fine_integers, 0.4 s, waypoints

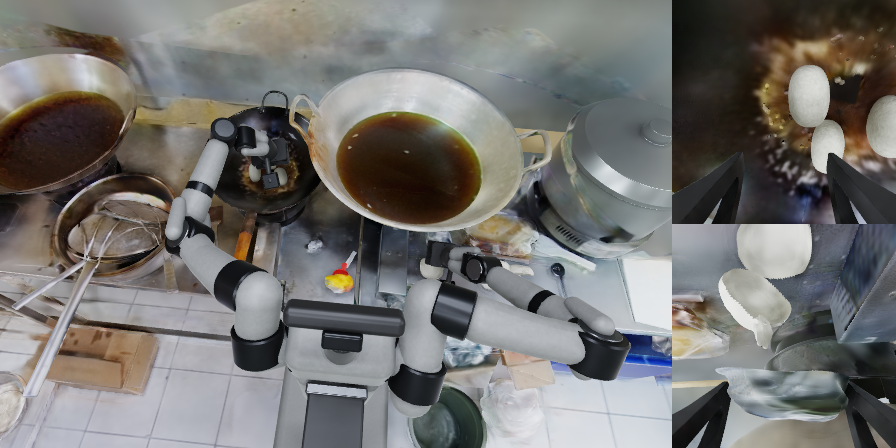R 359 -275 172, 58 3 -82, 2 100 5, 71. L 569 231 259, 34 -15 -93, -16 96 -22, 52. Camera -177 2 1185, 51 3 -86, 9 -100 1
35888,-27516,17183,416,25248,502,7091,56891,23115,25932,-2782,27841,-2688,5173

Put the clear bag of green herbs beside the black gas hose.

37946,-11394,14231,-255,25509,421,6783,56886,23121,25916,-2789,27832,-2704,5188
